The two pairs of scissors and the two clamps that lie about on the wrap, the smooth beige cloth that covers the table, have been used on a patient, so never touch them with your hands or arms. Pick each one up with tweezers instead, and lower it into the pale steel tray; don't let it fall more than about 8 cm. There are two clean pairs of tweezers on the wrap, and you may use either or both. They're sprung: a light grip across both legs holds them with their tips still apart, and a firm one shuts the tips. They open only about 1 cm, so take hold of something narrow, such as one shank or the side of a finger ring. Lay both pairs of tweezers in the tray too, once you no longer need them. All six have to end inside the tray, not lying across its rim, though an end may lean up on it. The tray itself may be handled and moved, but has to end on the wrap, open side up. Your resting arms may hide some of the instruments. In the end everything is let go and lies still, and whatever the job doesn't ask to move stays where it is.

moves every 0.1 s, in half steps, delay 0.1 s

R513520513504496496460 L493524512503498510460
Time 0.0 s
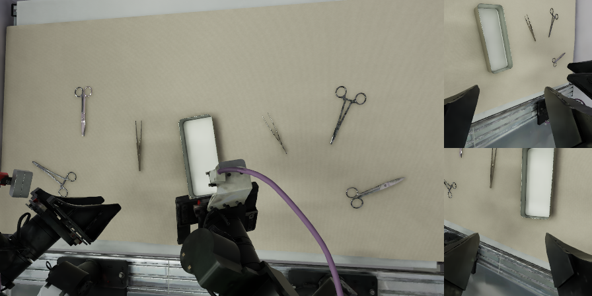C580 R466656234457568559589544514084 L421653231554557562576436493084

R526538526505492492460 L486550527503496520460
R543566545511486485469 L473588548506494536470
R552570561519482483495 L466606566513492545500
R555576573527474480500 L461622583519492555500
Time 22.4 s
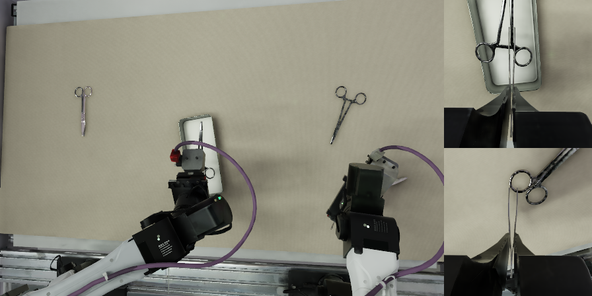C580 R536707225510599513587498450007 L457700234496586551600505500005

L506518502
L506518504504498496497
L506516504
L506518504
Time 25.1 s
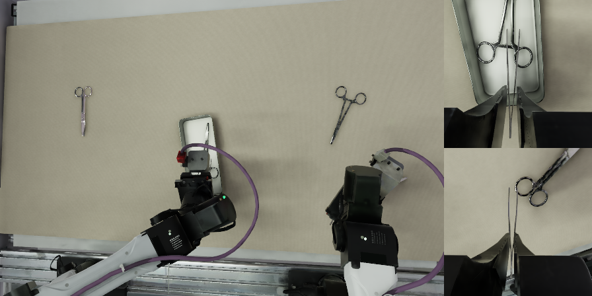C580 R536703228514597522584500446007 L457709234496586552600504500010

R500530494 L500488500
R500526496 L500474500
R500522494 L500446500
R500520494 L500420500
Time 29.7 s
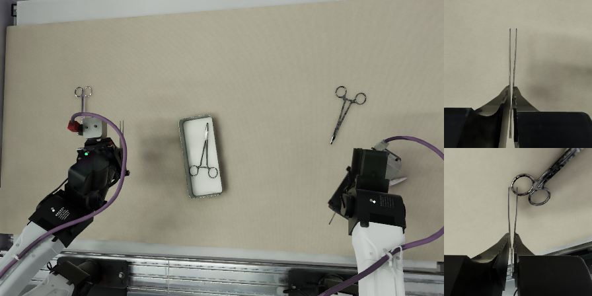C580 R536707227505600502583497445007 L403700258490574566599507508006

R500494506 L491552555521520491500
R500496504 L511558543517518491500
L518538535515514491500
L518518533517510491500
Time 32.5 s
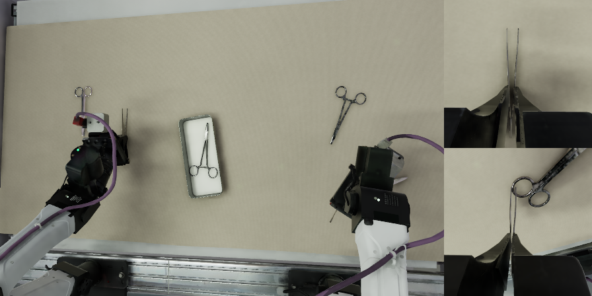C580 R536707228504600503583498444004 L400715266499567575600502499009

R500512494
R499504492
R498496494
R498486494
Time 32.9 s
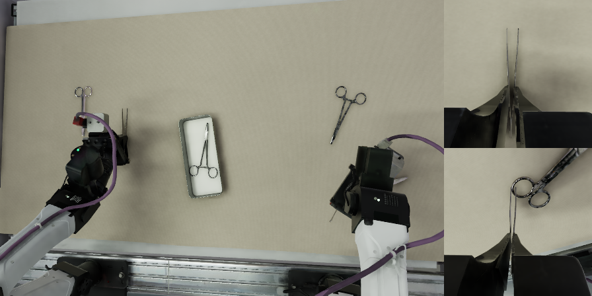C580 R536707228504600503583498444004 L400715266499566575600502499009

R500478494
R500472494
R500466496
R500468500
R500470504
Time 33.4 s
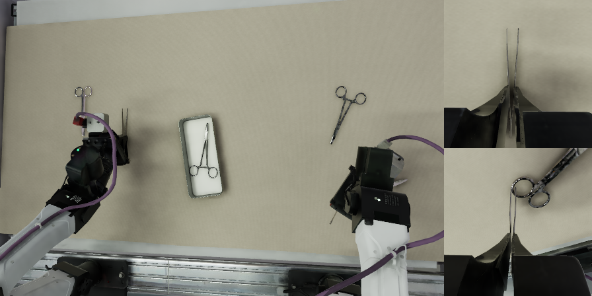C580 R536706227504600501583497444004 L400715266499566575600502499009

R500474504
R500476504
R500476506
R500476506506498500496
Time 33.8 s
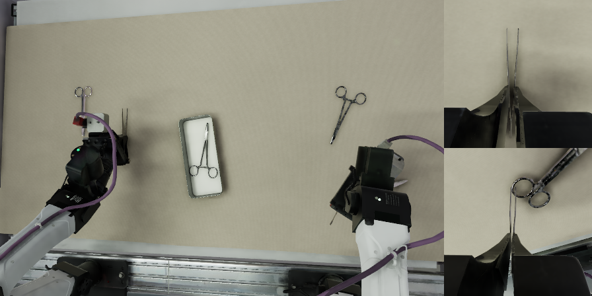C580 R536706226504600500583497444004 L400715266499566575600502499009

R500478506
R500486504
R500494500
hold
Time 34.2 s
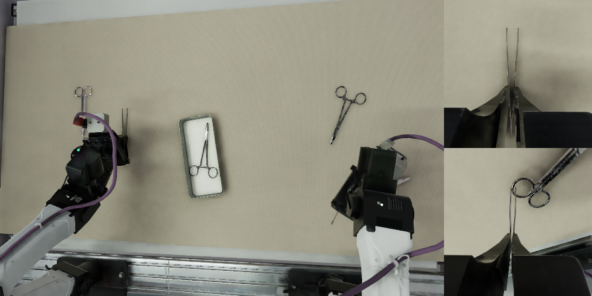C580 R536703228504600503583498445004 L400715266499567575600502499009

hold
hold
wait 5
R496476500 L500480500
R494448500 L500460500
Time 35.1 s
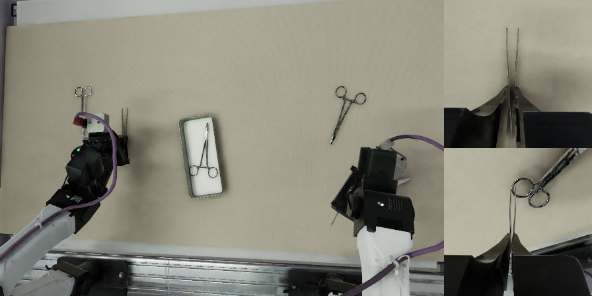C580 R536702227504600503583499445004 L400715266499567574600502499009

R460440499504486500496 L488432505
R425446491508470501496 L479404515
R390470479512450503496 L464396536490504499500
R380486477516438505496 L453402547476508500500
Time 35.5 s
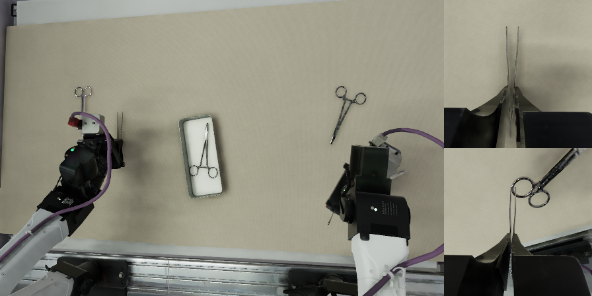C580 R530695229504600507589500454004 L397711265498570571600503500009

R383500481518436507496 L445424546458514501500
R387514483518434507496 L442452530444520502500
R387518495520430507496 L445478515432524502500
R386518503524428506496 L446484507430526500500
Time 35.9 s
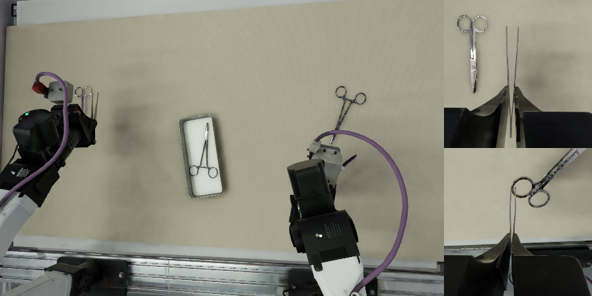C580 R511693226497599516599505488004 L386698276497580560600504499009

R384516511527426508496 L450478507432526500500
R383516515529426508496 L450474507434524500500
R383520521527424508496 L452480503444522500500
R379522526526424506496 L452488497452518497500
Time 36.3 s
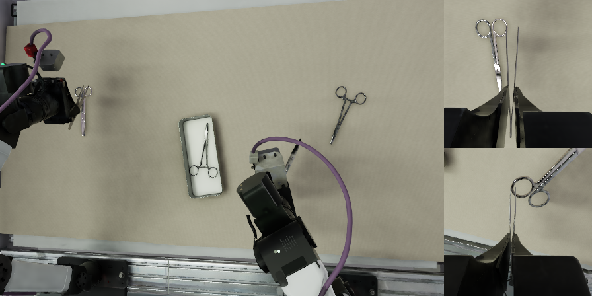C580 R494693227486596524596508527004 L377696284499594534599505490009

R376518532529422508496 L467508478464514496500
R368508538531420512496 L481518477478510495500
R369498544533424514496 L497512478488508495500
R371494546531430516496 L505500490496506494500
